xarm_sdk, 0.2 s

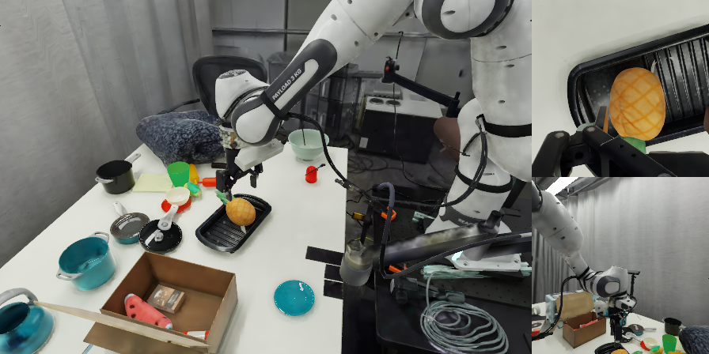R 592 32 129, -4 3 -100, 54 84 1, 87. Camera 352 686 686, 20 -79 -58, -97 -25 0
arm.set_servo_cartesian([591.8, 32.1, 129.2, 179.6, -2.7, 147.2])
arm.set_gripper_position(847)

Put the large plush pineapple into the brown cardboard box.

arm.set_servo_cartesian([602.1, 22.6, 126.5, 179.6, -0.5, 144.8])
arm.set_gripper_position(850)
